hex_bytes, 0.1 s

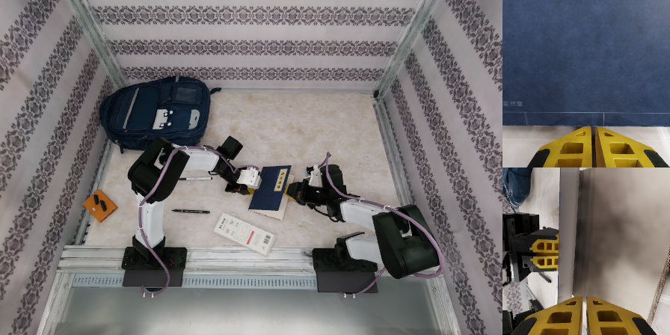R 121 888 408, -77 53 36, 53 84 -9, 0. L -2 941 439, 64 74 -20, -31 1 -95, 0. Camera 954, 0 87 49, 100 0 0

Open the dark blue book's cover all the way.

8077E8804810809813FFF8048157E17E87FC7FEFFF
